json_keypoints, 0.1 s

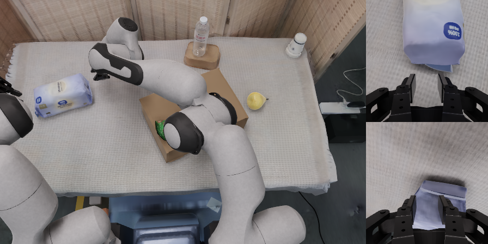R 653 287 111, -4 55 -84, -93 -33 -18, 30. L 545 587 112, 13 -43 -89, -95 -33 2, 30. Camera -17 -47 1121, 40 -2 -92, -2 -100 2
{"right": {"points": [657.7, 221.1, 211.7, 676.3, 295.0, 115.7, 630.2, 278.3, 106.8]}, "left": {"points": [528.9, 638.5, 219.1, 520.9, 579.0, 112.2, 568.2, 595.2, 111.3]}}

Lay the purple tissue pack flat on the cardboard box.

{"right": {"points": [657.2, 223.7, 178.5, 675.9, 297.8, 82.6, 629.6, 281.1, 73.7]}, "left": {"points": [531.1, 638.2, 184.7, 522.7, 578.7, 77.8, 570.3, 595.0, 76.8]}}
